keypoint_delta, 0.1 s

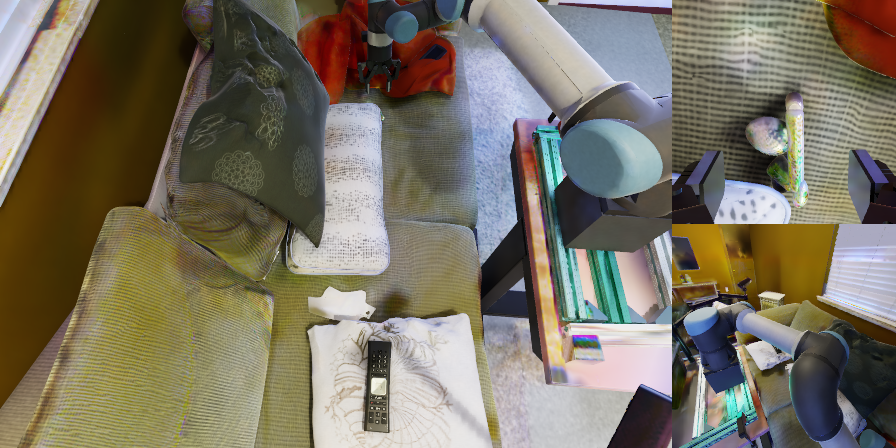R 133 1061 1032, 3 96 -27, 99 0 11, 56. Camera 1154, 0 89 45, 100 0 0

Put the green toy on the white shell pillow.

R495520492503499492502498496
